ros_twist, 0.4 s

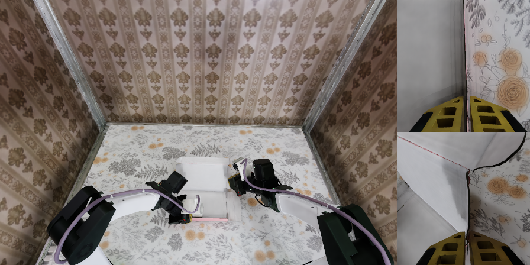R 353 -114 97, 53 60 -61, 62 -76 -20, 2. L 221 52 27, -4 -50 -87, -100 2 4, 1. Camera -81 7 856, 67 2 -74, 3 -100 0

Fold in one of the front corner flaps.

right_twist: {linear: {x: 0.008, y: -0.010, z: -0.003}, angular: {x: 0.18, y: -0.03, z: 0.67}}
right_gripper: {position: 0.000}
left_twist: {linear: {x: 0.000, y: 0.000, z: 0.000}, angular: {x: 0.00, y: 0.00, z: 0.00}}
left_gripper: {position: 0.000}
